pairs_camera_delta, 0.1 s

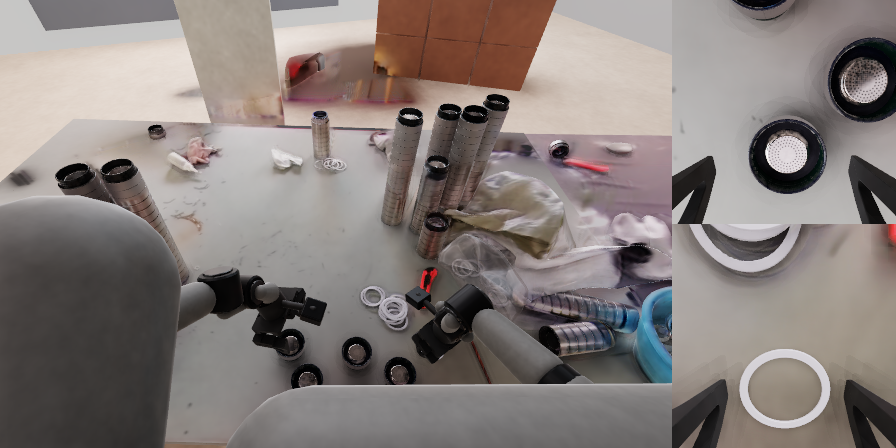R 225 278 775, -9 59 80, 82 -41 40, 72. L -95 233 722, 30 72 63, -27 70 -67, 84. Base. Camera 771, 0 -69 -72

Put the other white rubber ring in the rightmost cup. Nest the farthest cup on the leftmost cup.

R: position x=+0 y=+0 z=+0 grip=+1 | L: position x=-5 y=+2 z=+4 rotation rx=+0.0 ry=-0.4 rz=+0.2 grip=-1 | base forward=+0 left=+0 turn_left=+0.0
